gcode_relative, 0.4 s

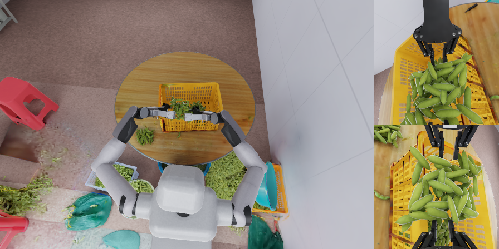R 602 10 260, 51 59 -63, 76 4 65, 18. L 599 142 272, 57 -53 -63, -74 1 -67, 18. Camera -107 -1 1309, 51 2 -86, 9 -100 2

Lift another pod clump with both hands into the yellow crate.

T1 G91 G1 X22.3 Y-3.1 Z0.5 A-0.3 B-1.8 C-0.2 S17.6
T2 G91 G1 X22.0 Y-3.4 Z1.0 A0.1 B-1.2 C-0.4 S17.6
